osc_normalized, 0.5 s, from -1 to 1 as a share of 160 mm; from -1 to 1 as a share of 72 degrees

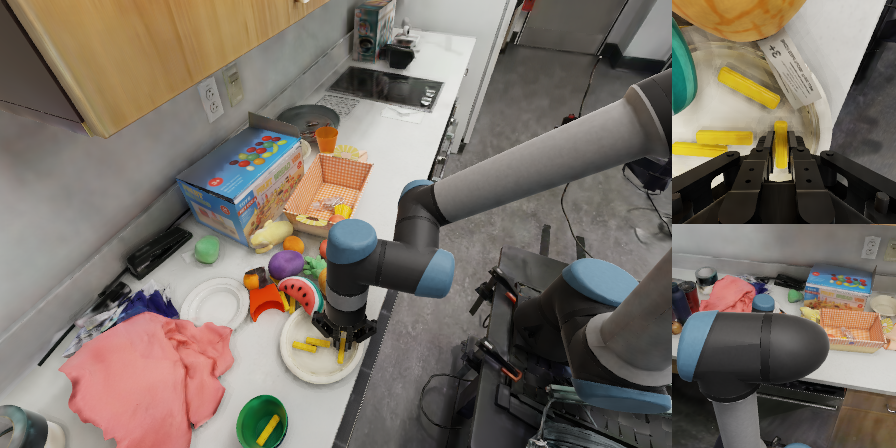R 428 243 28, -4 17 -98, -97 -24 -1, 11. Camera 342 486 685, 26 -62 -74, -92 -39 0

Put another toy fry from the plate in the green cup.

[0.064, 0.162, 0.370, -0.018, -0.006, 0.064, 0.99]
